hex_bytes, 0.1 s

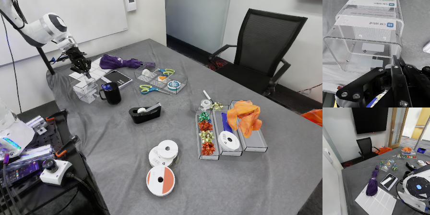R -438 510 836, 43 81 -39, 51 14 85, 2. Camera 632, -4 68 73, 100 6 0

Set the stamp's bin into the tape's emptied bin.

812805817800800800FFF
